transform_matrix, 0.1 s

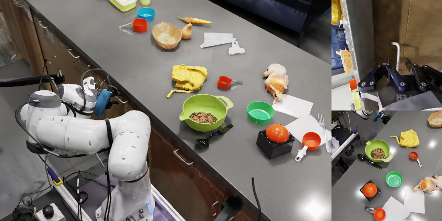R 314 581 -101, 83 -3 -55, -55 1 -83, 45. Camera -421 -673 1138, 47 56 -68, 77 -64 0
matrix: -0.033 -0.550 0.834 0.314 -0.999 0.015 -0.030 0.581 0.004 -0.835 -0.550 -0.101; gripper: 0.045

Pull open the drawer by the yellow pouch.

matrix: -0.030 -0.541 0.840 0.315 -1.000 0.012 -0.028 0.580 0.005 -0.841 -0.541 -0.099; gripper: 0.040
